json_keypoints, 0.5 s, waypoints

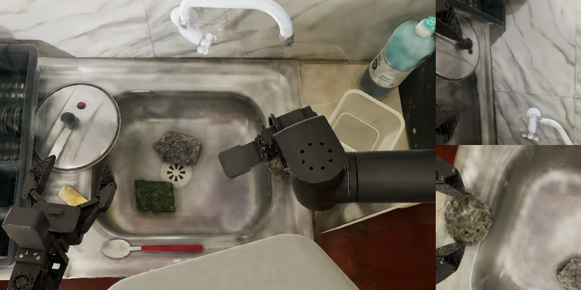R 399 -177 150, 13 -17 -98, 93 35 6, 66. L 369 232 269, 94 -13 -30, -14 -99 0, 92. Camera 150 15 992, 31 -5 -95, -2 -100 4
{"right": {"points": [383.3, -156.8, 267.2, 358.7, -192.3, 147.2, 439.2, -162.2, 152.7]}, "left": {"points": [255.4, 247.2, 305.3, 361.1, 176.1, 268.8, 376.4, 287.5, 269.1]}}

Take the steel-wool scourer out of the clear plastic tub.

{"right": {"points": [383.8, -156.2, 267.1, 349.4, -195.6, 146.4, 449.8, -157.8, 153.4]}}
